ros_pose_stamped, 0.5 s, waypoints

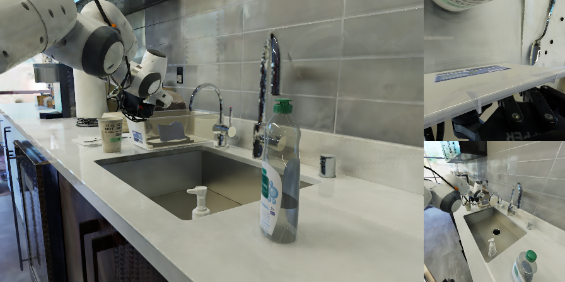R 804 337 203, 20 45 -87, 37 79 50, 24. Camera -181 -563 431, 85 49 -19, 50 -86 0
pose: {position: {x: 0.8043, y: 0.3375, z: 0.2032}, orientation: {x: 0.208, y: 0.944, z: 0.252, w: 0.050}}
gripper: {position: 0.0243}

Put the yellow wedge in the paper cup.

pose: {position: {x: 0.8035, y: 0.3255, z: 0.2263}, orientation: {x: 0.218, y: 0.941, z: 0.254, w: 0.058}}
gripper: {position: 0.0000}
